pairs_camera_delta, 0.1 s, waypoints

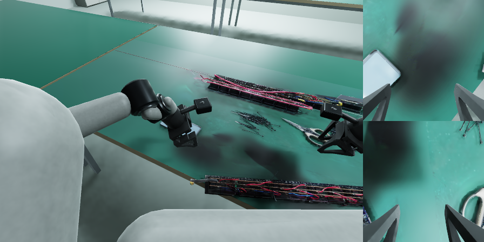R 436 70 554, -37 47 81, 50 -63 59, 52. L 32 45 579, 52 51 69, 19 72 -67, 75. Base. Camera 535, -1 -70 -71

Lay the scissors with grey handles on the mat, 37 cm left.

R: position x=+4 y=-7 z=+9 rotation rx=+0.7 ry=+0.9 rz=+2.3 grip=-6 | L: position x=-10 y=-5 z=+8 rotation rx=-0.1 ry=-0.7 rz=-1.4 grip=+1 | base forward=+0 left=+0 turn_left=+0.0
